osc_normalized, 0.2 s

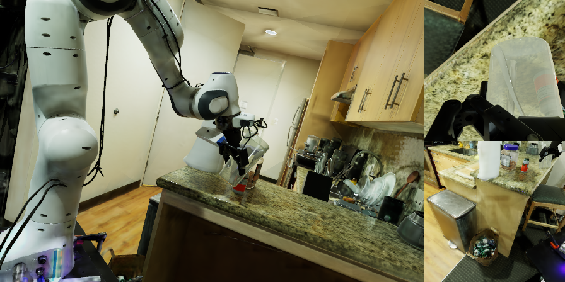R 545 -77 115, 45 -11 -89, 23 97 -1, 82. Camera -211 -669 341, 71 69 -15, 70 -66 26

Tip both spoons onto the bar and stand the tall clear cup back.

[-0.096, 0.076, 0.009, 0.014, 0.064, 0.006, 0.03]
